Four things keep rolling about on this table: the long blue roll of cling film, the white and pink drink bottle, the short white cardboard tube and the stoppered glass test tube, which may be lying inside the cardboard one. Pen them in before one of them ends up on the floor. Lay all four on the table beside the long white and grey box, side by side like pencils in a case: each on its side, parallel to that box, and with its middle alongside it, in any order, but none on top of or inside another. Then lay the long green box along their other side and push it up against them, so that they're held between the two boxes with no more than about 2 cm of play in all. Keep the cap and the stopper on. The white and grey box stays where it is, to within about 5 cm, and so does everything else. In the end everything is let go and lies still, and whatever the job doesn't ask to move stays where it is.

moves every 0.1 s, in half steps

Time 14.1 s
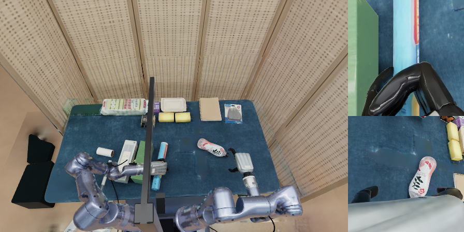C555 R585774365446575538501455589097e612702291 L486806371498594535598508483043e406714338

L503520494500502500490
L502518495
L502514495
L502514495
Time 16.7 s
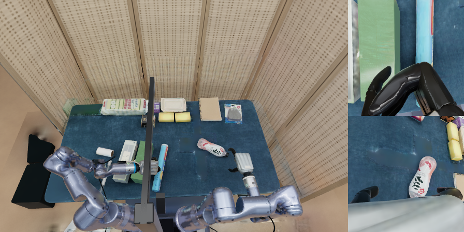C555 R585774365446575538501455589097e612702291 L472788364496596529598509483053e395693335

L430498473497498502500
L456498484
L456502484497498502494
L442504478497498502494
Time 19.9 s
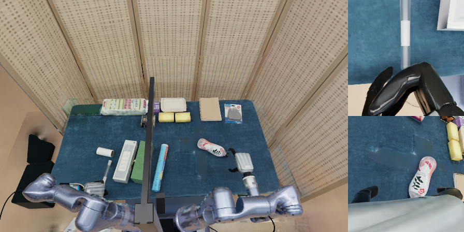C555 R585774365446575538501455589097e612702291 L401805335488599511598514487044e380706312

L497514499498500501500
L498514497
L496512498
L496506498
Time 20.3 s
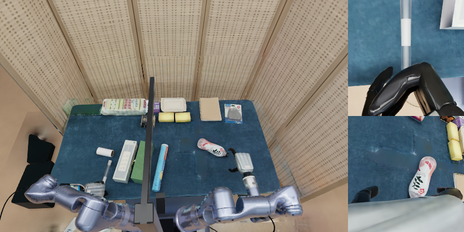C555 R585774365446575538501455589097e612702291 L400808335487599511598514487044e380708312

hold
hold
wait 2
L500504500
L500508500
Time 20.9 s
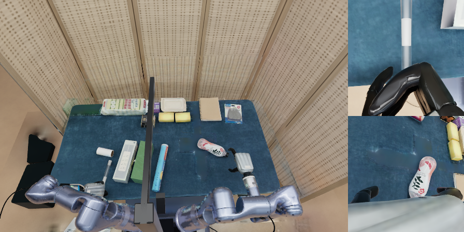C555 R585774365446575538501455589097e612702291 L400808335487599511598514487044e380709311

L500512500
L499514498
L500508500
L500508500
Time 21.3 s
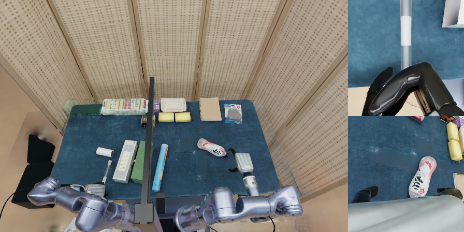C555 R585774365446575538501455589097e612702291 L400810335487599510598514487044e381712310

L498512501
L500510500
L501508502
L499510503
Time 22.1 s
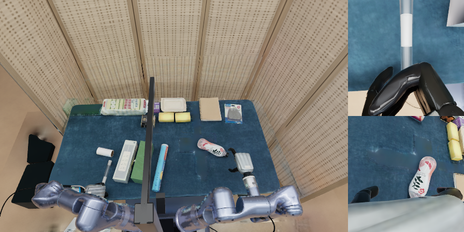C555 R585774365446575538501455589097e612702291 L399814335487599510598514487044e383718309

L501506502
L503506501
L502506499
L500506500
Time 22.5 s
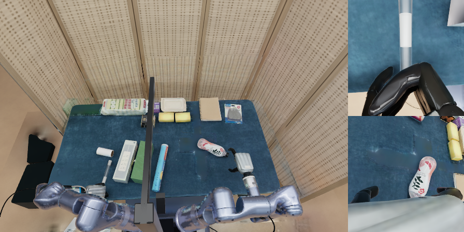C555 R585774365446575538501455589097e612702291 L399816335487599510598514487044e383720308

L500504500
L501504502
L501506502
L500500500
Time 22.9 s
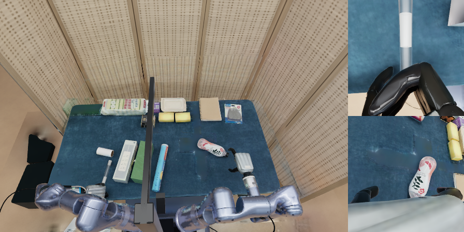C555 R585774365446575538501455589097e612702291 L399816335488599511598514487043e384722307

hold
hold
hold
hold
hold
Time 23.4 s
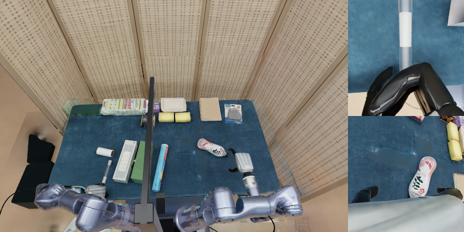C555 R585774365446575538501455589097e612702291 L399816335488599510598514487043e384721307

L498500501500500500460
L498500501500500500460
L503500501499500498486
L503500498499500498485
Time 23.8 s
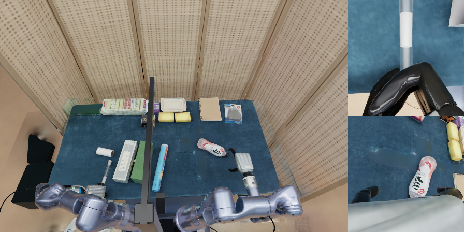C555 R585774365446575538501455589097e612702291 L399816335487599510598514487021e384722307

L502500499500500500485
hold
hold
hold
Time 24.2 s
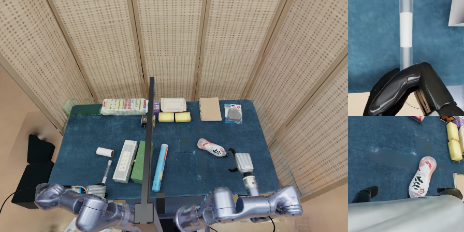C555 R585774365446575538501455589097e612702291 L399816335487599510598514487021e384721308

hold
L502484499
L504468500
L497458502
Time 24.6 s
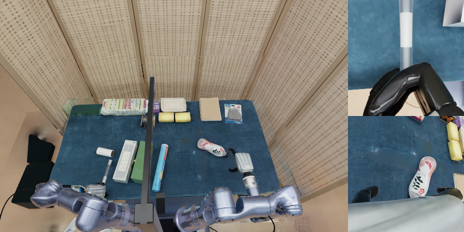C555 R585774365446575538501455589097e612702291 L400812335488599510598513487021e382715310

L493454504
L494472501
L497490502
hold
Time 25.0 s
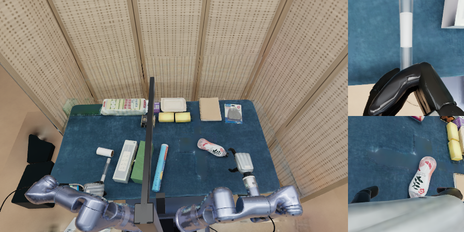C555 R585774365446575538501455589097e612702291 L399807335488599510598514487021e380708311

hold
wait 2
L505472502
L511446503
L540432510
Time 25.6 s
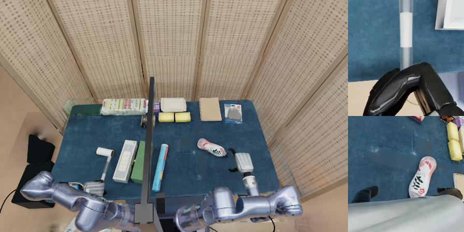C555 R585774365446575538501455589097e612702291 L403800335488599510598513487021e380700313

L569432512
L574454513
L563480515502502503490
L564490512
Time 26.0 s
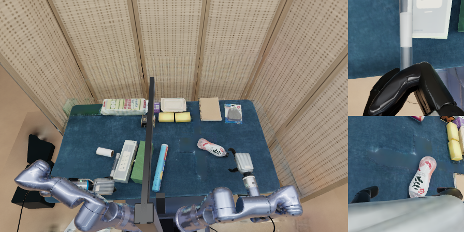C555 R585774365446575538501455589097e612702291 L418792336488599510598514486021e382686318

L544492509
L545496511
L559498510
L571494512
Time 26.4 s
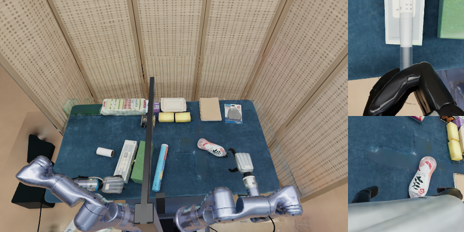C555 R585774365446575538501455589097e612702291 L430791338487599511598514486021e384683321

L546498508
L547498510501502502490
L561498509
L575496510
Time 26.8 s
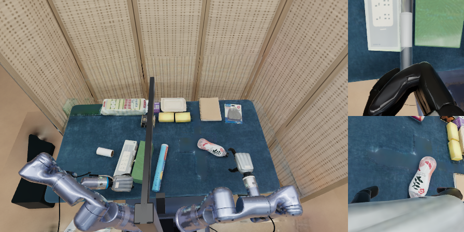C555 R585774365446575538501455589097e612702291 L442790340487598512598515485021e386682323

L551500505
L551498505
L562498508
L576496508
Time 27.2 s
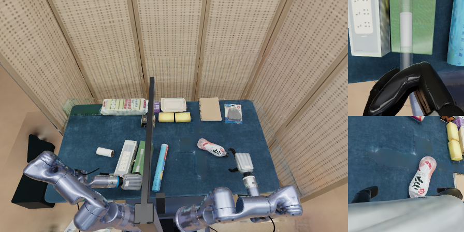C555 R585774365446575538501455589097e612702291 L454790342486598512598515485021e387684326

L550500504498500501490
L550500504
L563500506
L576496505
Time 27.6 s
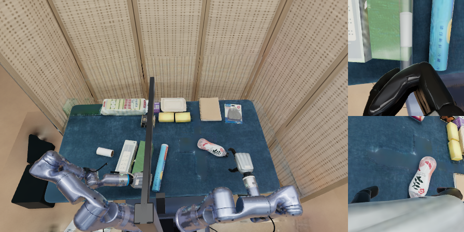C555 R585774365446575538501455589097e612702291 L466789344486598513597516484021e389689328

L551498501
L550502499496500500490
L564504503
L578500499494498497490
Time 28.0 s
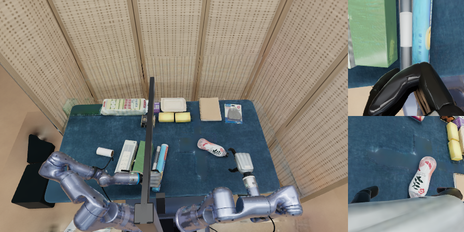C555 R585774365446575538501455589097e612702291 L478789345485598514597517483021e392695332

L553502495492496498490
L549512502
L560526505
L569530504
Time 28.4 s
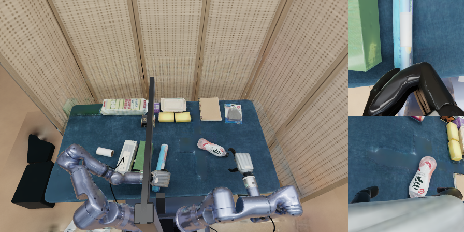C555 R585774365446575538501455589097e612702291 L489793346485598512597517484021e404699341

L546520499
L532534500498502501490
L530554504
L530558497
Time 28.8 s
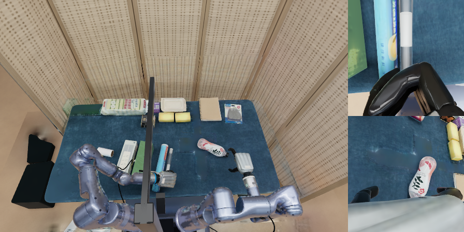C555 R585774365446575538501455589097e612702291 L496801347485598512597517484021e413706344

L524542493
L511536496
L505536497
L505532497
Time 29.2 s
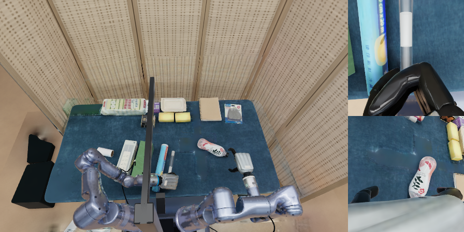C555 R585774365446575538501455589097e612702291 L498809347485598512597517483021e415714343

L504526495
L503520498
L503516498
L503512498
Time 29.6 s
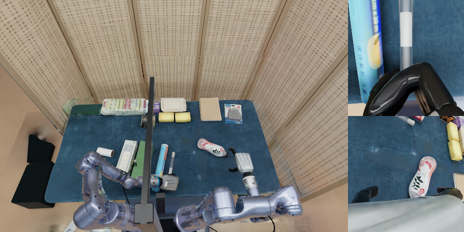C555 R585774365446575538501455589097e612702291 L498813347485598512597517483021e415718341

L502512496
L502514499
L502516499
L502508499500500500519
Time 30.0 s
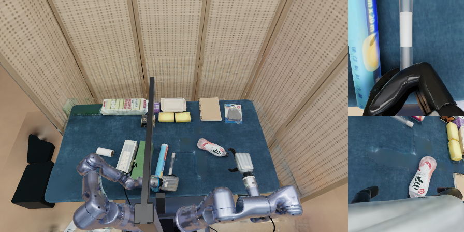C555 R585774365446575538501455589097e612702291 L498815347485598512597517483021e415720340

L502502496500500500519
L502500496500500500513
L502500496
hold
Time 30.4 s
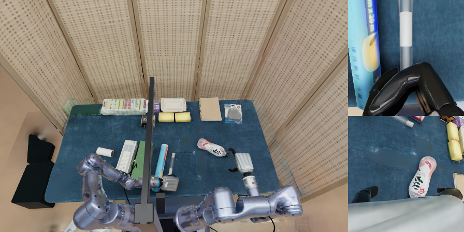C555 R585774365446575538501455589097e612702291 L499816347484598512597517483027e415719340

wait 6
L498478501
L497454502
L476428518501486497508
L456414527501474497508
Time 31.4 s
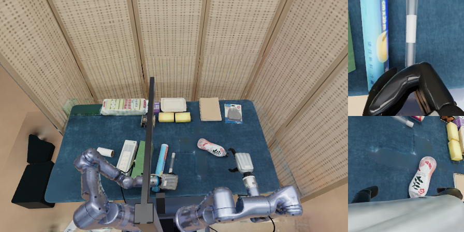C555 R585774365446575538501455589097e612702291 L496804347486598510598515488030e413712343

L442436535502470499510
L437462538502472499508
L434472533501474497505
L460482523502486499500
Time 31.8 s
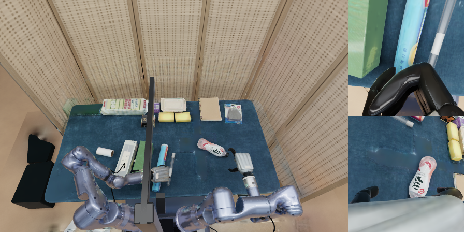C555 R585774365446575538501455589097e612702291 L485796353486599508599514506036e405704341

L458490524502486499509
L444490527501480497509
L430490535501476497505
L457494522502486499500
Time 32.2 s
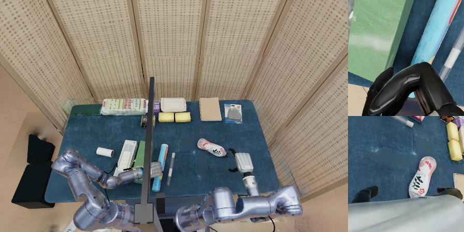C555 R585774365446575538501455589097e612702291 L475794358487599506597512519041e398701336

L457492522502486499508
L444490527501480497508
L429490538503474498506
L457494525502484499500
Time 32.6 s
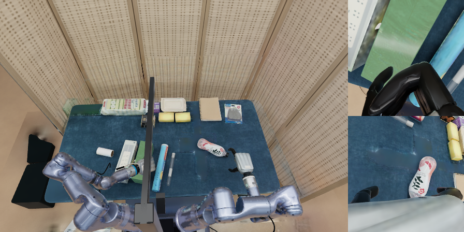C555 R585774365446575538501455589097e612702291 L465793363488599505594510532046e392699331

L457494522502486499508
L444492527502480499508
L428492536502476499506
L455494526502484499500
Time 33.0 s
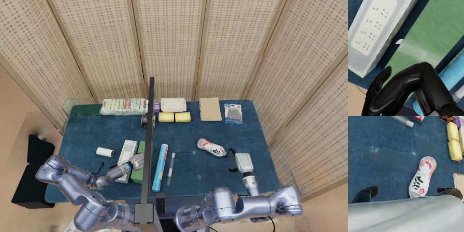C555 R585774365446575538501455589097e612702291 L454791368489599503589508544052e388697327

L454494524503486501508
L444492527501480497508
L428490536502476499505
L456494523503486501500
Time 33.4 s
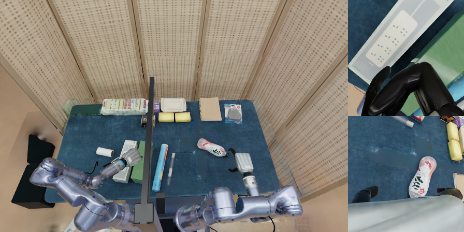C555 R585774365446575538501455589097e612702291 L444790373491600502583506556056e385695323

L456494523503486501508
L442492528501480497508
L427490537502476499506
L454492524503486501500
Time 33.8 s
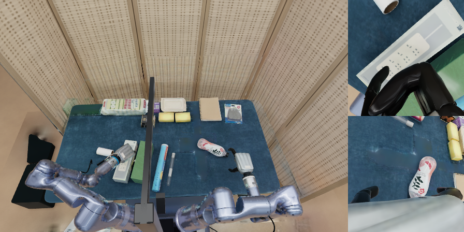C555 R585774365446575538501455589097e612702291 L434789378492600502575505566061e383693321

L456492523502484499505
L442492528501478497505
L427490534502476499500
L455494521500486500500
